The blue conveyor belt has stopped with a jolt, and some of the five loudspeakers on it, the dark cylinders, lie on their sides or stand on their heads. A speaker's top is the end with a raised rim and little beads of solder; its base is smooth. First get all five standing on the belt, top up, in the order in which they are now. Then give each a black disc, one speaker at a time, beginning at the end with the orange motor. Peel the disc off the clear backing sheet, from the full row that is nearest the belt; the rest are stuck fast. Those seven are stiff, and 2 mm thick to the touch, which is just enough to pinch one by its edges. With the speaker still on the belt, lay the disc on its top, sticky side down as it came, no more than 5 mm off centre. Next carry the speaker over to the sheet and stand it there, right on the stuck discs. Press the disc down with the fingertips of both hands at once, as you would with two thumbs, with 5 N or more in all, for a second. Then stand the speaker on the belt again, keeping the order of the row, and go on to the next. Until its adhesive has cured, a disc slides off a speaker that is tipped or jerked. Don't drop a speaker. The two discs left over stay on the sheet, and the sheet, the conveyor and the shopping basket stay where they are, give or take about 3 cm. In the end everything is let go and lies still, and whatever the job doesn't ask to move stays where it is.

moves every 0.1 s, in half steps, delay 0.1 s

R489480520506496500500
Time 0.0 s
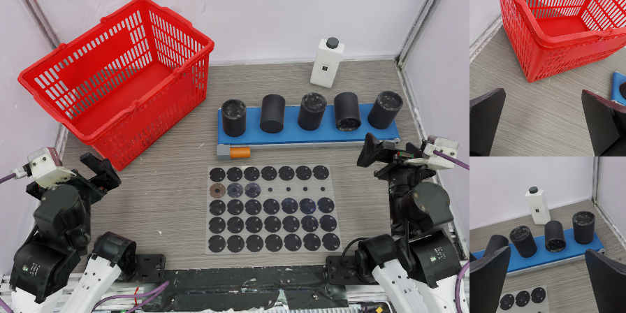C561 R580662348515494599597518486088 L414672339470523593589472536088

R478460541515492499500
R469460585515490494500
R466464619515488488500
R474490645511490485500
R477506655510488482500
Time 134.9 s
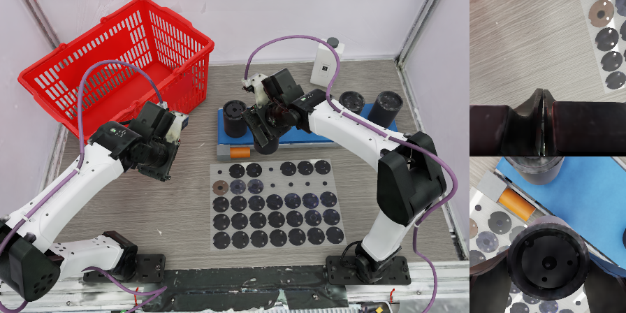C561 R517703380465581547577496564072 L453697349512592538593503464000

R458472380509502510490
R452478385511502512490
R449484390512502515490
R447496400511502518490
R444506409510502520490
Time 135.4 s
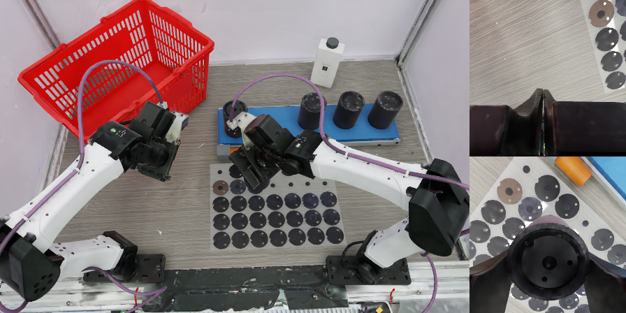C561 R509704353462581545571495570072 L453697349512592538593503464000

R458518444508504520490
R468524470507506517490
R487520494504508512490
R499516504504510506490
R495500509504508506490
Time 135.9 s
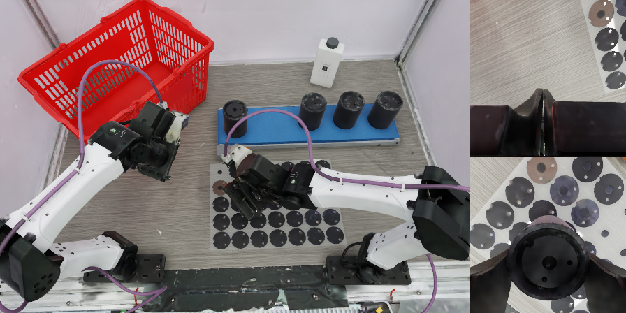C561 R506714340459580543569496572072 L453697349512592538593503464000

R490492509504506506490
R489486509504504506490
R489484509504504506490
R489486509504504506490
R491486508503504505490
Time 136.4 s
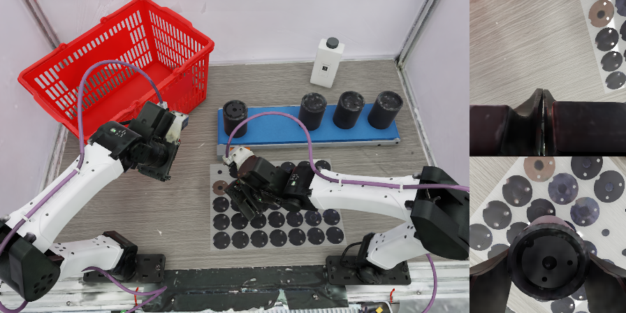C561 R507715340459580544570496571072 L453697349512592538593503464000

R491486508503504505490
R492488506503504505490
R492488506
R492488504
R493490502
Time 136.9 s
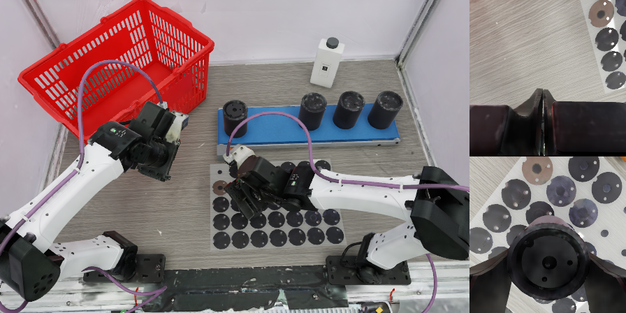C561 R506715340459579546572497570072 L453697349512592538593503464000

R493490502
R493490502
R495492503
R495492503
R495494503
R497494501
R497496501
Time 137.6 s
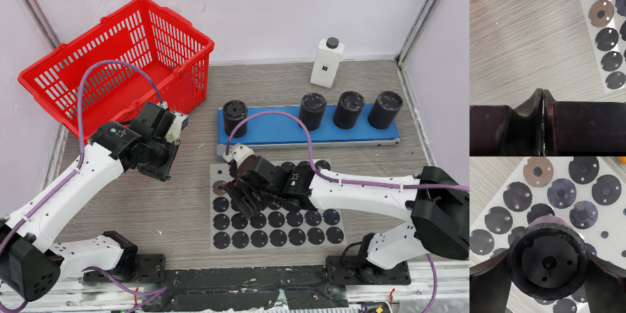C561 R506714341458578546572497570072 L453697349512592538593503464000

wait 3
R497506501
R495510503501498503490
R496516501
R498526499
R506536496
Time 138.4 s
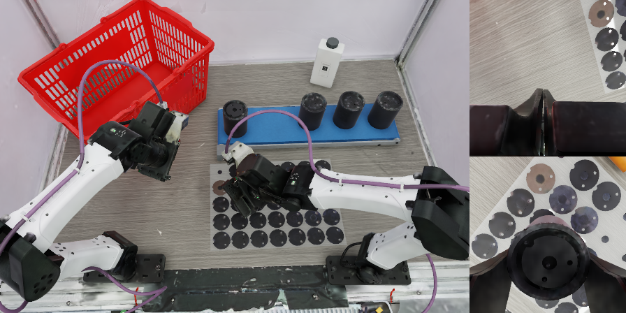C561 R504712341456576547572498570072 L453697349512592538593503464000

R513546494497500495490
R518554489495500490490
R521556488496498488490
R521554488494498487490
R523554489494498487490
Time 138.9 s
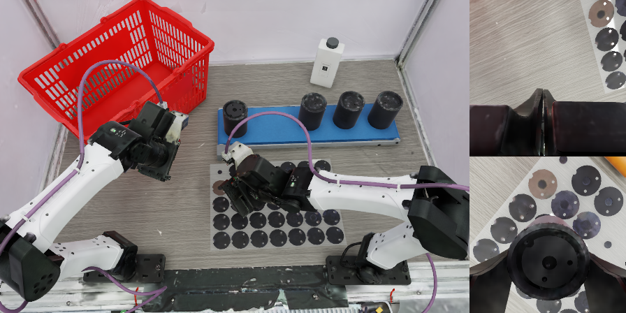C561 R503714342454575548572499570072 L453697349512592538593503464000

R523548489495500490490
R521546488495500490490
R523542489495500490490
R520538490495498490490
R520538490495500490490
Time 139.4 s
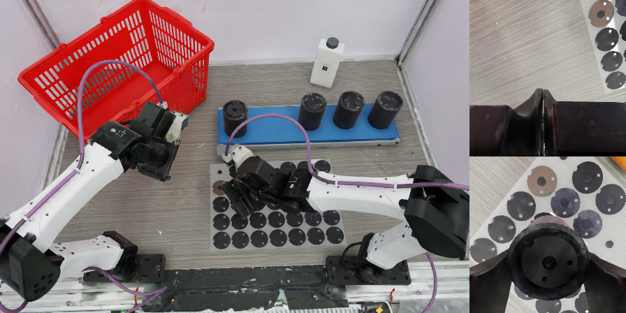C561 R503715342455575548572499570072 L453697349512592538593503464000

R520538490495498490490
R520536490495500490490
R513526492496498492490
R510516495497500495490
R510516495497500495490
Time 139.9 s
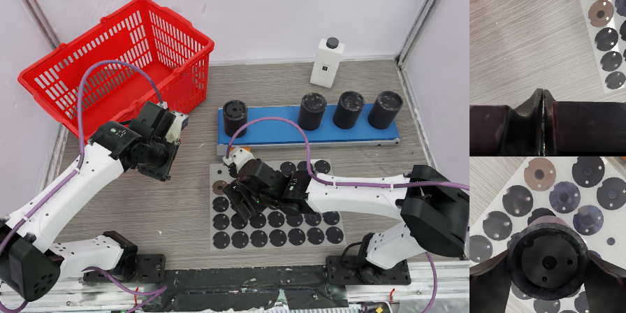C561 R504718341456576547572498570072 L453697349512592538593503464000

R511516493497500495490
R511516493496500492490
R513516494496500492490
R513514494496500492490
R513514494496500492490
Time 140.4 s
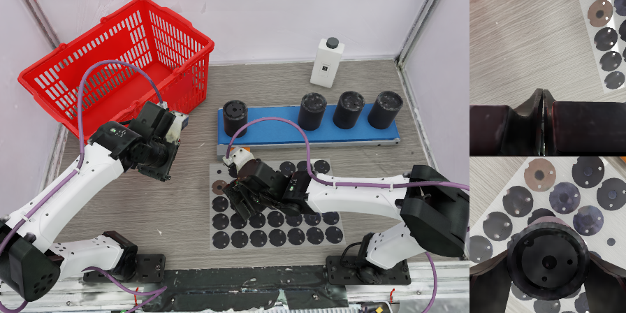C561 R504718341456576548572498570072 L453697349512592538593503464000

R513514494496500492490
R513514494496500492490
R513514494496500492490
R507510498499500497490
R501506503502500501490
R501506503502500501516
R502506501500500500516
R502504501501500498514
R492482506503500505500
R484470509505500510500
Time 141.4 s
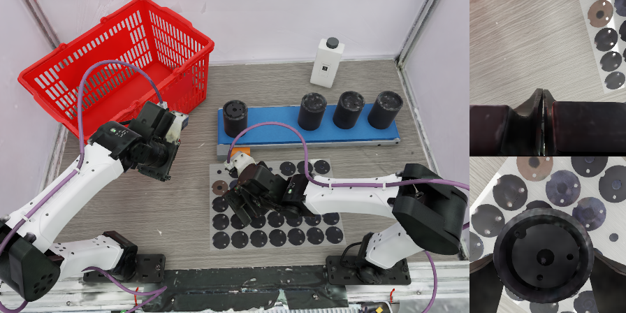C561 R506723340459578546572497569087 L453697349512592538593503464000

R484470509505500510500
R484470509505500510500
R492454506503500505500
R497440503501500503500
R494394500499500504500
R491360495496500505500
R492370493482510517500 L532498505500498487500
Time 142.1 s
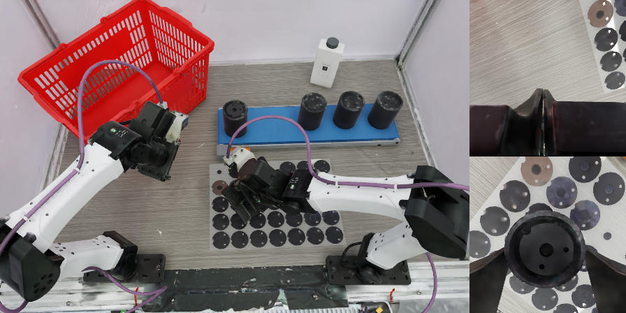C561 R505714341458577547572497569087 L453697349512592538593503464000

R498398487468518527500 L564494509500498475500
R513456486449530533472 L620488507497496453500
R518490489439538536472 L665484505491494432500
R513494494435544543460 L694476500486490415500
R507490492435544548472 L706470498481486407500
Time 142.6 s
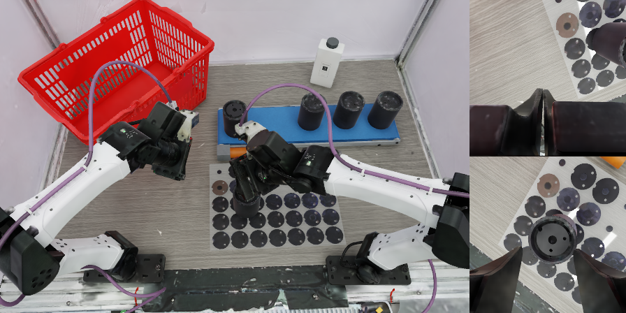C561 R505699343451577541580521556057 L467697349528589537593485466000

R506496489440540545460 L693488491479486419500
R503500492448536542471 L678506486479486432500
R499512491463526528473 L628532482479490461500
R500522494477516518487 L585544478481494481500
R496514494488508511500 L548528489488496492500
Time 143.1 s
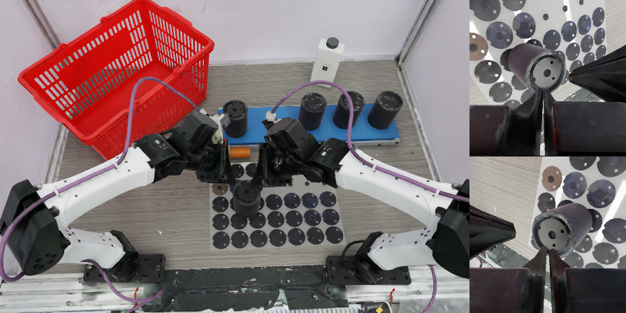C561 R509700343445577532584549525002 L496701346556578529583450475000

R495506496492504510500 L527516494494496494500
R493496502495502509500 L515504499497496495500
R493494502497502509500 L511502499
R496496501497502508500 L508504501
R494496500498500506500 L506506500
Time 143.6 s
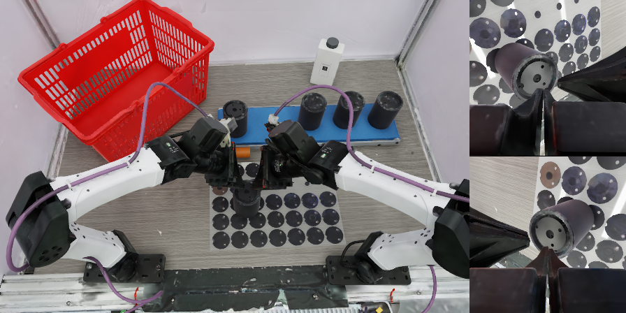C561 R509702343445577531583551521000 L500703345557578528582448479000

R496498499 L504506499
R498496499 L503506499
L503504499
hold
hold
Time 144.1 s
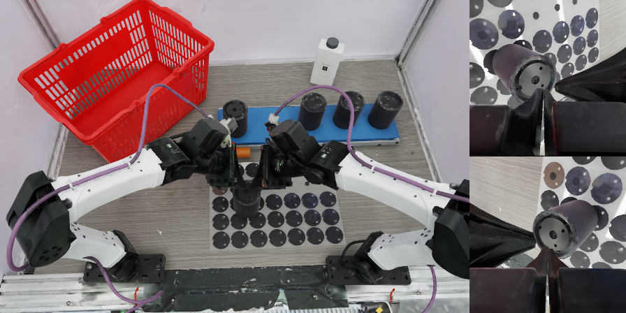C561 R508702343443576530582553520000 L501703345557577528582447479000

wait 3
R496516505497500497500 L499516504497502503500
R494530511496500494500 L496530505496504505500
R494538511492500491500 L496538505493502508500
R496546507489500490500 L496536501493504508500
R499542504491500490500 L497528501496504507500
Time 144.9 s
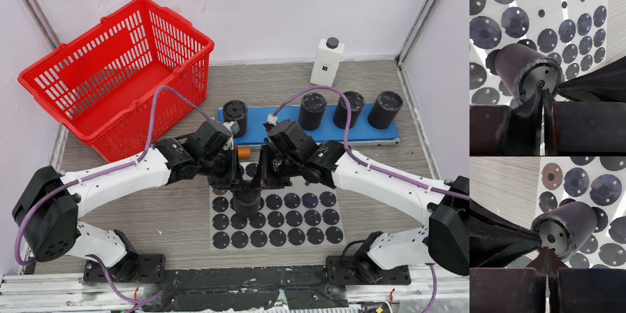C561 R508704344444578529583552519000 L501708345555580526584449480000

R499534502492500491500 L497522501496504505500
R503532499492500491500 L492522499496502505500
R510534497493500489500 L487524496496502507500
R513538494492500487500 L481530494494502511500
R517540493492500487500 L476536490493502515500
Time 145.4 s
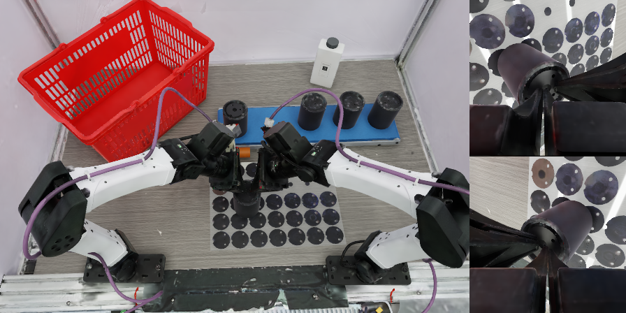C561 R508708344447581526585550517000 L501711345553581524585450481000

R517538493492500487500 L476536490493502515500
R515538492492500487500 L476536490494502513500
R515538492492500485500 L476536490494502513500
R515536492492500485500 L476536490492502512500
R515538492492500485500 L476534490491502514500
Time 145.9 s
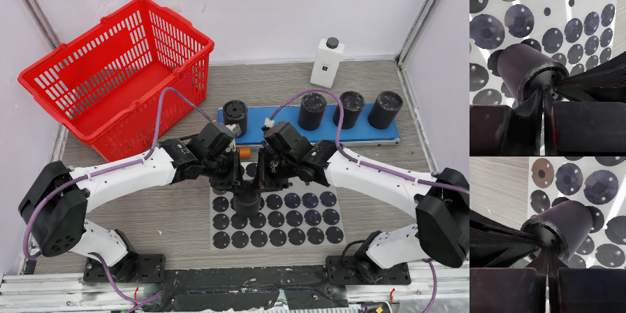C561 R508708344447580526585551517000 L501711345553581524584450481000

R516536491492500487500 L476534490491502514500
R515536492492500487500 L476534490493502515500
R516536491492500487500 L476534490493502515500
R516536491492500487500 L476534490493502515500
R516536491492500485500 L476534490493502515500
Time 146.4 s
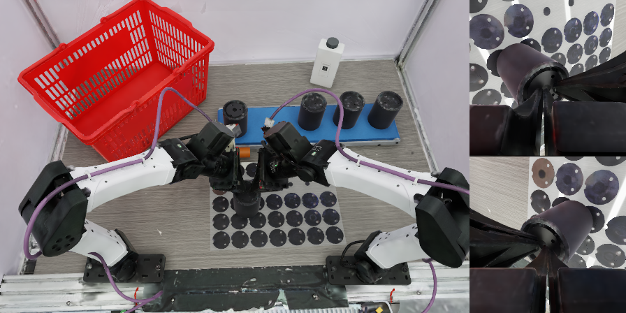C561 R508708344446580526584551517000 L501711345554581523584449481000

R516536491492500485500 L476534490493502515500
R516536491492500485500 L476534490493502515500
R515536492492500485500 L476534490495502515500
R500500500500500500500 L500500500500500500500
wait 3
R510516495498500493500 L491514495498500506500
R518528491496500488500 L482528492494500511500
R518528491495500490500 L482528492494500511500
R516528491495500490500 L484526492494500511500
R516528491493500489500 L484526492494500511500
R516528491493500489500 L484526492494500511500
R516528491493500489500 L484526492494500511500
R516528491495500490500 L484526492494500511500
R516526491495500490500 L484526492494500511500
R516526491495500490500 L484526492494500511500
R516526491495500490500 L484526492494500511500
R516526491495500490500 L484526492494500511500
R516526491495500490500 L484526492494500511500
R516526491495500490500 L484526492494500511500
R516526491495500490500 L484526492494500511500
R516526491495500490500 L484526492494500511500
R516526491495500490500 L484526492494500511500
R516526491495500490500 L484526492494500511500
R516526491495500490500 L484526492494500511500
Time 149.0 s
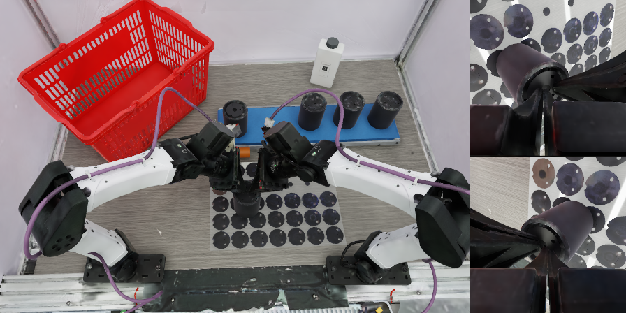C561 R508708344446580526584551517000 L501711345554581523584449481000

R516526491495500490500 L484526492494500511500
R516526491495500490500 L484526492494500511500
R516526491493500489500 L484526492494500511500
R516526491495500490500 L484526492494500511500
R516526491495500490500 L484526492494500511500
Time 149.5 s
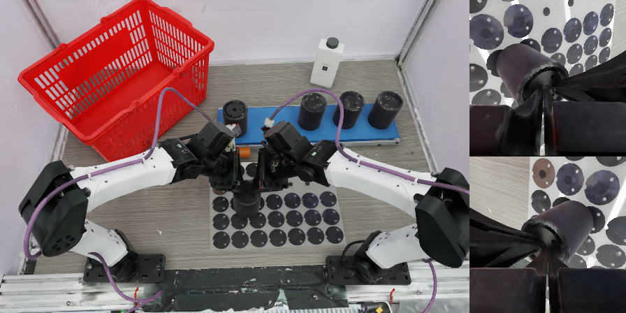C561 R508708344446580526584551517000 L501711345554581523584449481000

R516526491495500490500 L484526492494500511500
R498494499502500501500 L500494500501500498500
R482462511508498513500 L518460508507502485500
R489448509514498515500 L511448504510502484500
R496434507518500517500 L504436501512502483500
R503434510526494505519 L475430498512502489500
R509438511534488494519 L450428498513502494500
R502456513548470472540 L398448501518504517500
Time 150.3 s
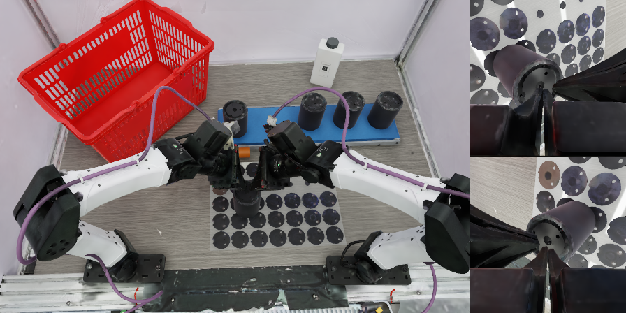C561 R509705344445578529583552520010 L501706345557578526582447480000

R489462513562454455529 L358470503523506537500
R470458513572442450540 L332484504523512558500
R465464516575440447531 L321486511522516571500
R473484512563448456536 L321482511518518578500
R475494506549456466521 L325468511515520579500
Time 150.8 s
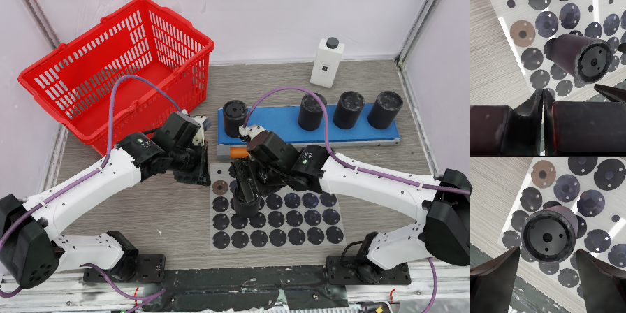C561 R506705341456581538581518556071 L476703348537587533592471474000

R481486513535472482511 L359462505514520560500
R482476517525486494500 L390460501513516542500
R483468520518494504500 L431464498511512523500
R479466518515498507500 L462464500509508511500
R478466516512498508500 L482468502509506505500
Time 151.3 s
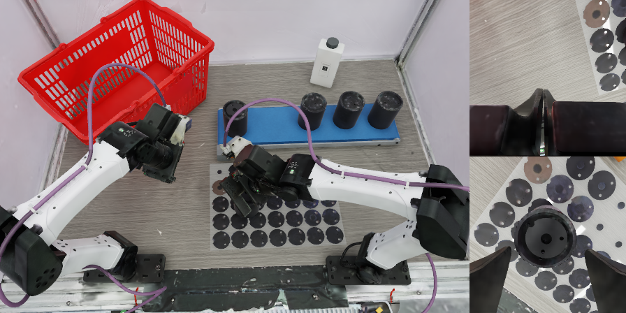C561 R506708341462582542572498569087 L455701349512593535594500466000

R477466513509498510500 L490470505508504501500
R477468511509498510500 L496468507509502499500
R478470509507498511500 L496468507509500499500
R482474509506498508500 L498470506508500496500
R490482505503500505500 L497480503505500497500
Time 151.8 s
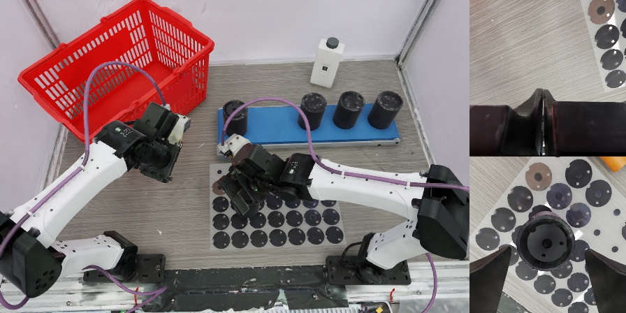C561 R504706342460580545571496570087 L454699349511592536593503464000

R497490501 L497492501
hold
R503502497
R503502497
R503502497
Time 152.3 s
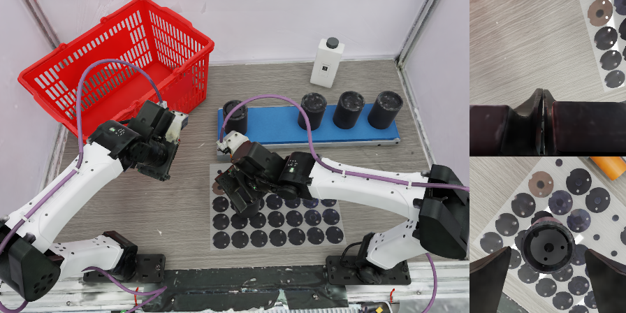C561 R503704343458578546571497570087 L453697349512592538593503464000

R503502497
R503502497
hold
hold
hold
hold
R503502499
hold
hold
L502498501
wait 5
R500498500
hold
R500496500499500502500
hold
hold
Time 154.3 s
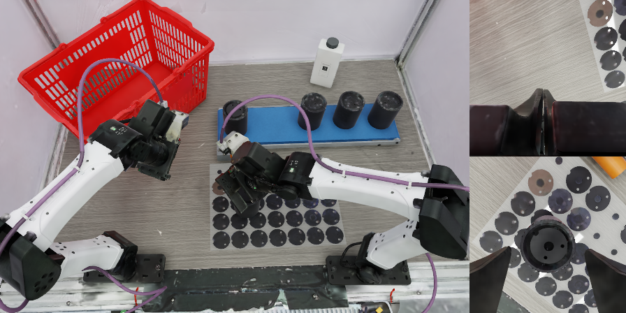C561 R503704342459579546571497570087 L453697349512592538593503464000

hold
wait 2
R490510503503500505500
R482518509505500510500
R485532508505500510500
R488544504504500508500
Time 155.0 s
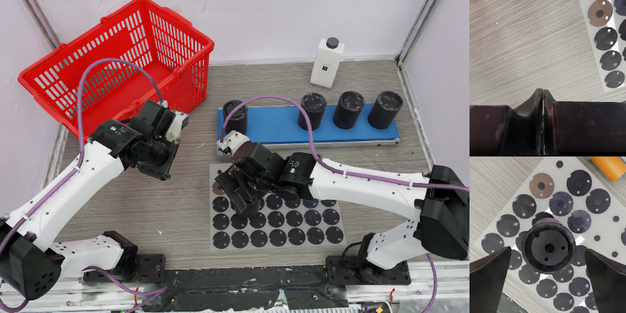C561 R503704343457577547571498570087 L453697349512592538593503464000

R493548502
R492548504501500503500
R495550503
R497552501499500497500
R503556497497500495500
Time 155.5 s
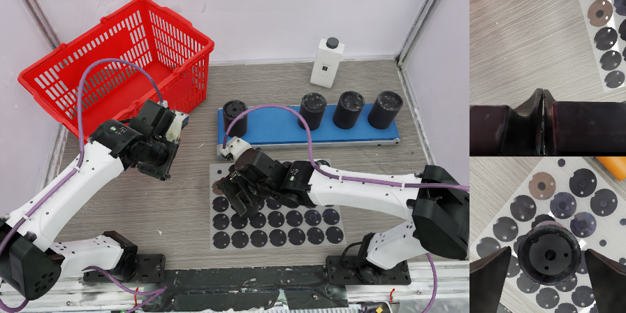C561 R503710343455576547572498570087 L453697349512592538593503464000

R508554496496500492500
R508544496496500494500
R505534497
R501528498
R501526498
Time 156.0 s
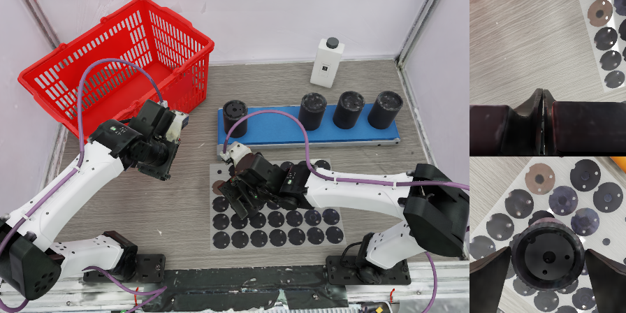C561 R504715342457577547572498570087 L453697349512592538593503464000

R503526499
R503524499
R501514498
R498504499
hold
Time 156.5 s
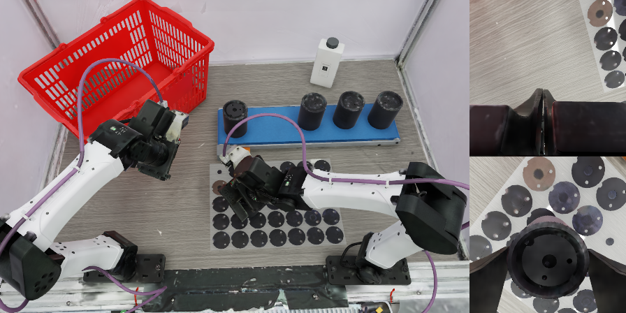C561 R504718342458579546571497570087 L453697349512592538593503464000

hold
hold
hold
R503500499501500498489
R503500499501500498489
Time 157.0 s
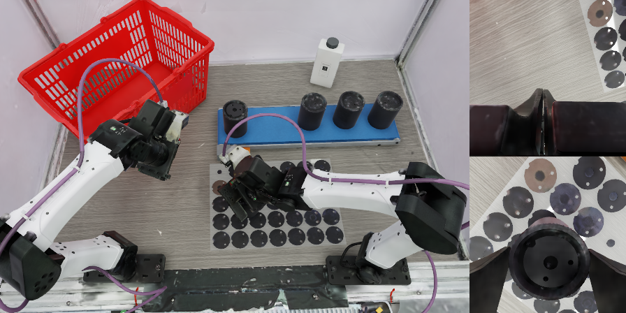C561 R503718342458578545571498570086 L453697349512592538593503464000

R503500499501500498492
hold
hold
hold
R502500501501500498485
R502500501500500500485
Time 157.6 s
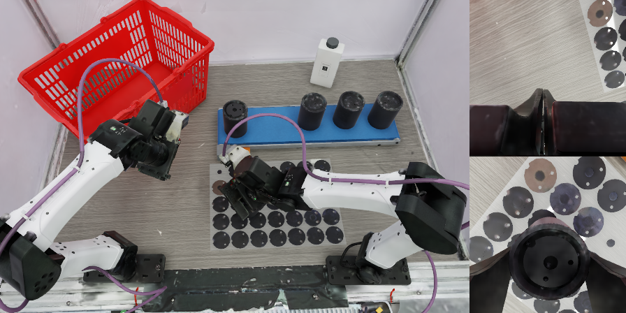C561 R503718342458578546571498570075 L453697349512592538593503464000

R502500501500500500489
R502500501500500500490
R502500501500500500490
R503500499500500500490
R503490497
R506480496502498501490
R507456498499496502490
R507430498499494502490
R506408532500490506490
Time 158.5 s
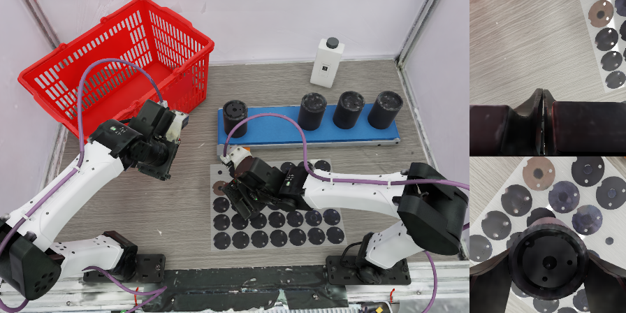C561 R505718341459580544571497570072 L453697349512592538593503464000

R502386570502488511490
R504384613509488518490
R510394632511486516490
R515418632511482512490
R514436634509480510490
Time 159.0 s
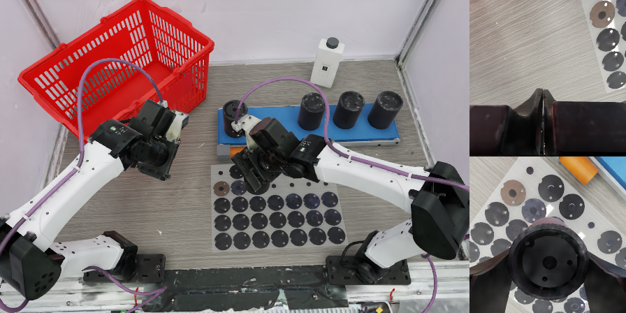C561 R512705357458579544572500569072 L453697349512592538593503464000

R511452635508478507490
R511458635510478508490
R510458639512478508490
R509458640513478511490
R511462647513478511490
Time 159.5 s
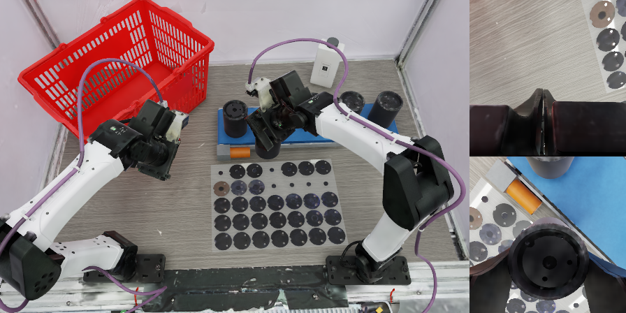C561 R520703383458580542571500571072 L453697349512592538593503464000

R513466650516480510490
R508476638518482508490
R503486621522484510490
R491504575518486508490
R485512545514488509490
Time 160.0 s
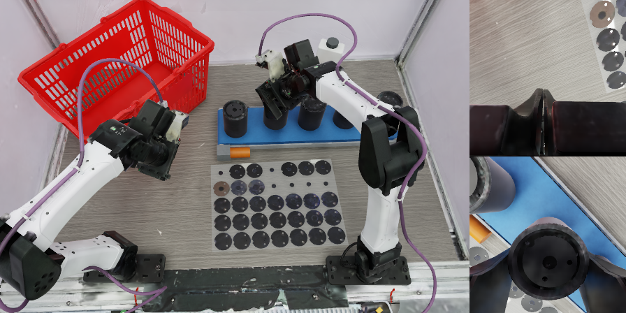C561 R527707407457579543569498573072 L453697349512592538593503464000

R480506523510488508490
R482506509506490506490
R489510501503492505490
R492514497501492504490
R490506503502492507490
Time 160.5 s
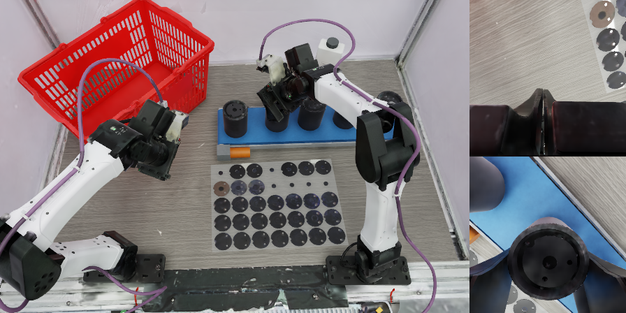C561 R528711408457580541568498573072 L453697349512592538593503464000

R489506502502492507490
R487504502502492507490
R487506502503492505490
R487506502503492505490
R487504502503492505490
R489504502503492505490
R490504503503494505490
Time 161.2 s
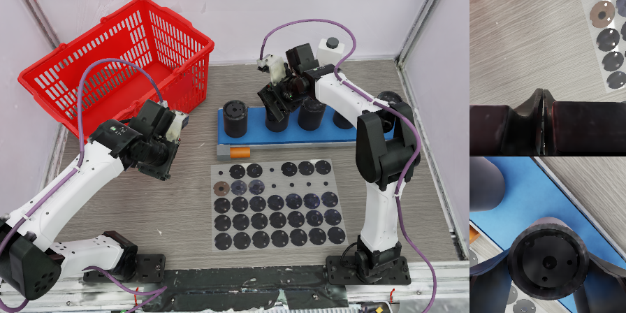C561 R528711408457580541568499574072 L453697349512592538593503464000

R490504503503494505490
R490504503503494505490
R489504502503494503490
R489504502501496503490
R489504502
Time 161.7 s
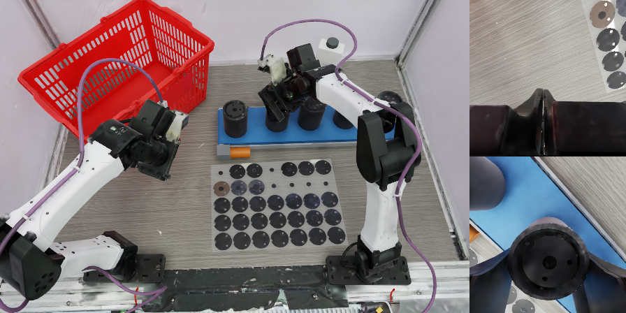C561 R528711408456580541567499574072 L453697349512592538593503464000

R489504502
R496504501502498501490 L524502510509504492500
R501502498500500500490 L550504521517508487500
R501502498500500500516 L593520519524520479500
R500502500500500500516 L625538506527532475500
R500502500498500499514 L647558491527542475500
R504500499 L658558488530548472500
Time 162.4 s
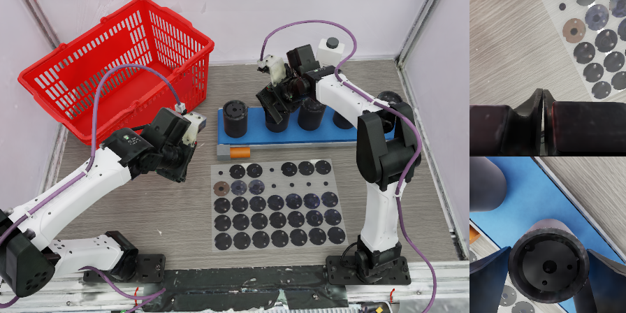C561 R527712408455579541566499575086 L467699350526586543587499451000

R506482494 L666558491533552471500
R508462490 L668558491534554469500
R508422490501502498500 L661558487535558472500
R508380490504502501500 L654556482535560472500
R510360484511500504500 L611564485527548482500
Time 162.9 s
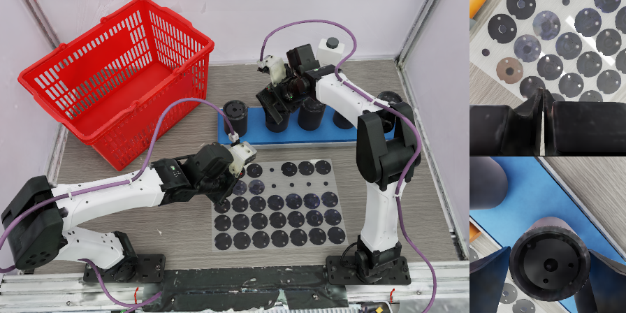C561 R528711407455580540566500575087 L496713344551576541565497424000

R514352477515498505500 L570570488518534489500
R524380441523492508500 L520570490508520503500
R531408415530488510500 L489568488498512512500
R528476393530480510485 L485546489499508510500
R518526396532476511485 L485530489498506506500
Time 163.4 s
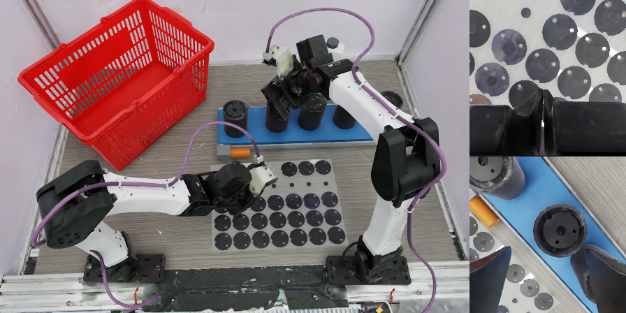C561 R530696398451575544563495578085 L506726341557574535552501414000

R498570417530474510476 L488520492501506504500
R485596427528472510486 L488516492501506503500
R484594448521478507491 L490516492501506503500
R482584466515482505500 L490516492
R488556485506490502500 L490514492
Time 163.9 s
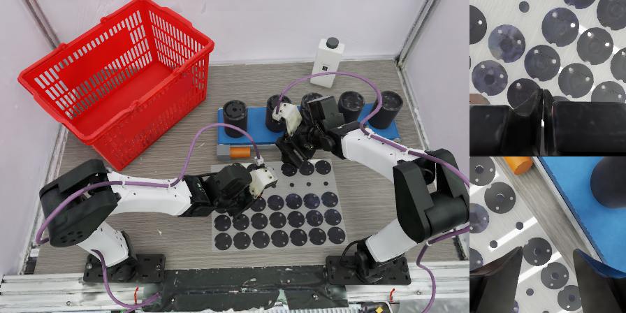C561 R534719375444573539551494586060 L505728341556575535551502414000

R495548490494494498500 L495508496
R496532494492498497500
R496516494494498498500
R495500496
R494494500
